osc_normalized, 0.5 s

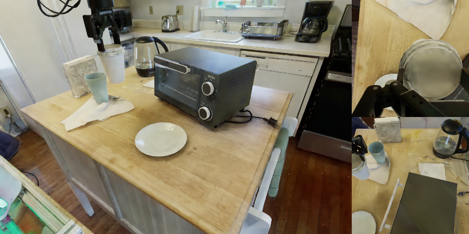R 452 -23 278, -1 2 -100, 98 18 0, 78. Camera 24 -564 413, 70 47 -54, 54 -84 -4

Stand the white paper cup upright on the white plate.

[-0.081, -0.373, -0.036, -0.005, 0.000, -0.228, -0.77]
